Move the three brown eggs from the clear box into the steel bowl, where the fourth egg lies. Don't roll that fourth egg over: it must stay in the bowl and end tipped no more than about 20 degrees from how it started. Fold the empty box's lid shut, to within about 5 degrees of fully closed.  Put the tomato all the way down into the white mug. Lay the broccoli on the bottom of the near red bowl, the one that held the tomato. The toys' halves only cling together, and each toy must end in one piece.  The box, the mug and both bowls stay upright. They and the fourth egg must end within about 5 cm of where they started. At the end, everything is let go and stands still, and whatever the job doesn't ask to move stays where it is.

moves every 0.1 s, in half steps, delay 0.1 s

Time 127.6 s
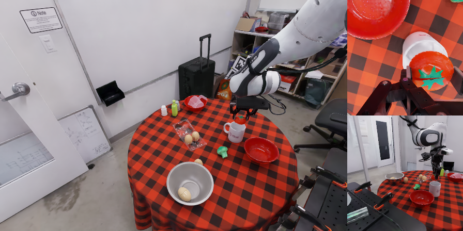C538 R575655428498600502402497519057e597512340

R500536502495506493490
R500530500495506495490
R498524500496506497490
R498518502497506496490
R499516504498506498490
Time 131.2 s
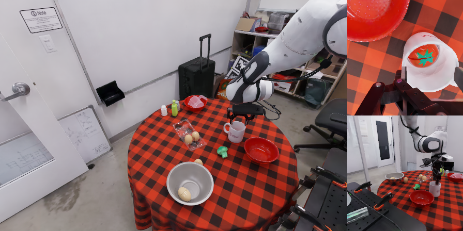C538 R575665428501600499402501521069e595519344

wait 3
R493476493
R488454487
R467452464
R450456442
R441468421
R442480411
R446488410
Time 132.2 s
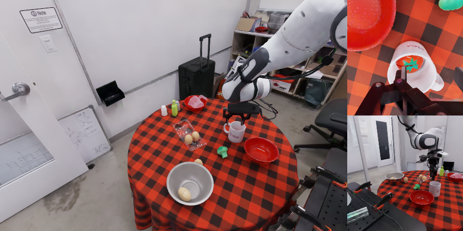C538 R565660421500600499402501520069e592515339

R449490416
R468490442
R469496448506500501506
R472502453506500501506
R472506453506500501500
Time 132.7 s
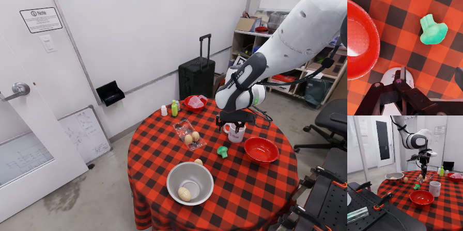C538 R556660408502600497402502520075e588513333

R470506456
R473504463504500503500
R480510472504500503500
R488514483504500503500
R492516489504502503500
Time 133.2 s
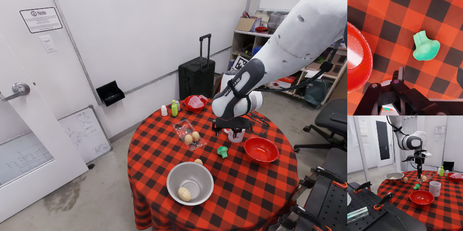C538 R551662402502600497402503519075e586513330

R493520493506502503500
R493524493506502503500
R491526493504502503500
R491526493504502503500
R492518497505502505500
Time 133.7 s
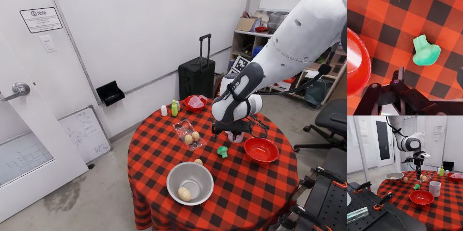C538 R551665400503600497402503519075e585514330

R490512499505502505500
R492508501505502505500
R492506503505502505500
R492506503505502505500
R492506501505502505500
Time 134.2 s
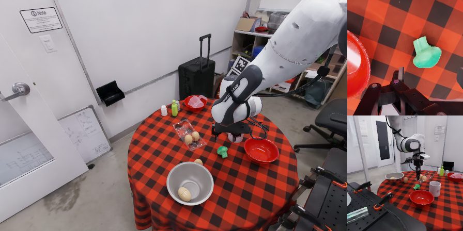C538 R550666400503600498402503518075e585515330

R494506499503502504500
R498504498
hold
hold
hold
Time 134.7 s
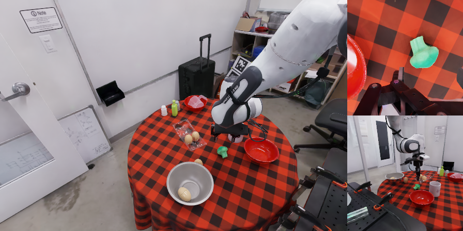C538 R550667400501600500402501519075e585516331

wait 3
R500516500
R498534500500498502500
R498558502
R499578506
R499588508
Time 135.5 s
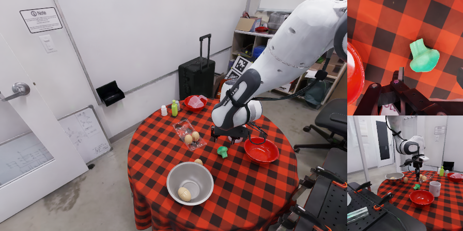C538 R550672399500600499402500521075e584519333

R494590515500494500500
R490576517500494500500
R488562518502494500500
R488540518502492502500
R488522516500492502500
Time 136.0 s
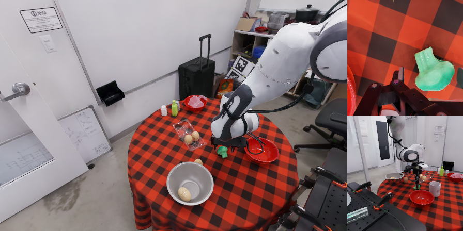C538 R551685399501600500402501521075e581527337

R490510515500494502500
R490504515500494502500
R492504513500494502500
R493504511500494500500
R495506509500496500460
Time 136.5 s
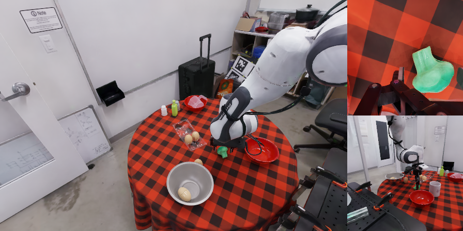C538 R550685400500600500402500519075e581529338

R497506506498496500460
R500504502498498500460
R502502500498500500460
R502500498498500498460
R501502496498500498460
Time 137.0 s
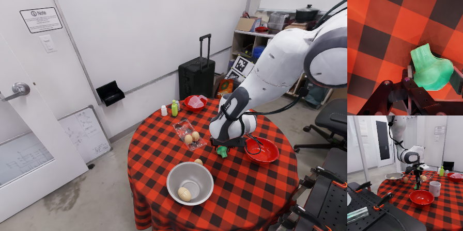C538 R549686401500600501402500518053e581530338

R501502496498500498460
R501502496
R501502496
R502502498
R504502497
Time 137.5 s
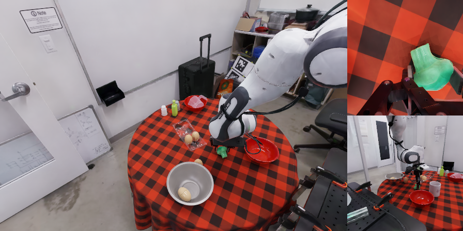C538 R549686401500600500402500518053e581529338

R504470497
R504438497
R504392497
R502350498
R539346489502504500490
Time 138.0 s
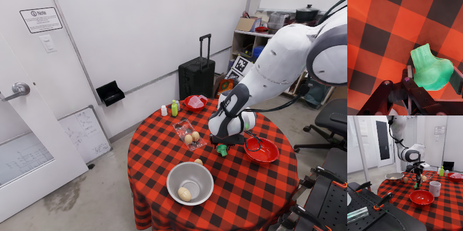C538 R548679403500600499401501517053e582525336

R580356477500510500490
R611400467500514500490
R624440463500516498490
R620466462500514498490
R587478472502508500490
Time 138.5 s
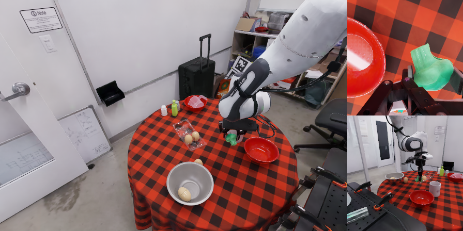C538 R563664401501600497403502525053e590511332

R582480479506506501490
R582478483506508503490
R593478484506510503490
R573476486507508505490
R575476486507508505490
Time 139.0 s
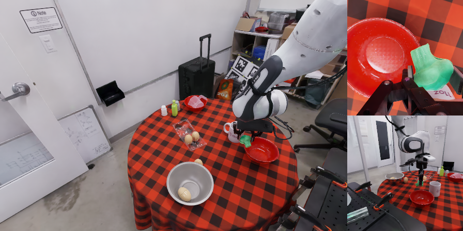C538 R579665399503600497405504530053e595508333

R577476486507508505490
R586480482507510505490
R564480483507508505490
R550504485507506505490
R539530487508504503490
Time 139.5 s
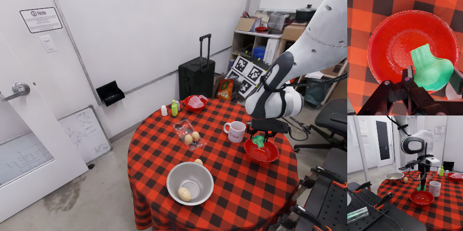C538 R593665398502600496407503535053e600506336

R525528489508502503490
R519544493508502501490
R512552498508500501490
R506540503508500501490
R503542510508500499490
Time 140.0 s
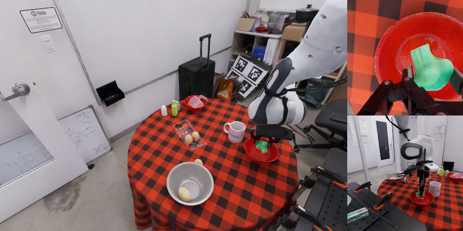C538 R596674394500600496407502537053e602510341

R500538514508500501490
R498536516508500501490
R500528516508500501490
R502522516508500501490
R500518516510500501490
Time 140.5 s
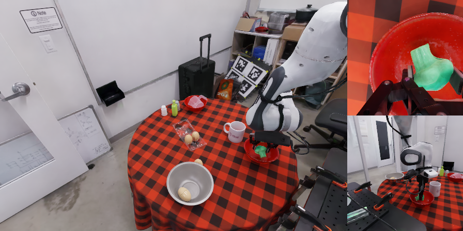C538 R596681394500600496407502537053e601516346

R500514516510500501490
R500514514508500501490
R502512514508500499490
R502512514508500499490
R502508514508500501490
